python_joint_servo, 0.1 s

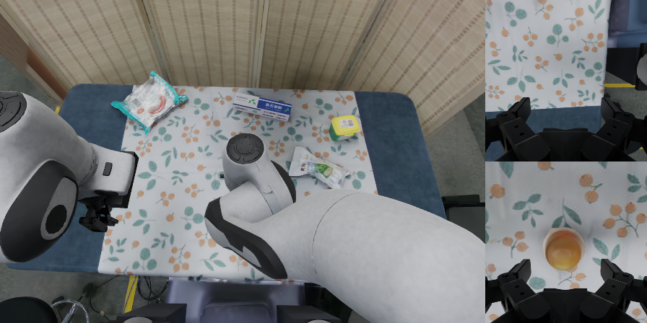R joints 8 6 20 -145 -4 151 77, 402 -26 105, 0 0 -100, -100 0 0, 85. L joints -1 -40 -1 -153 0 113 45, 331 239 309, -1 2 -100, -100 4 1, 85. Camera 193 -17 864, 39 -1 -92, 1 -100 2
right.servo_j([0.147, 0.100, 0.358, -2.537, -0.077, 2.634, 1.347])
right.gripper.move(0.085)
left.servo_j([-0.017, -0.692, -0.020, -2.675, 0.002, 1.965, 0.785])
left.gripper.move(0.085)

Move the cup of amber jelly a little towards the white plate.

right.servo_j([0.157, 0.166, 0.347, -2.509, -0.123, 2.660, 1.395])
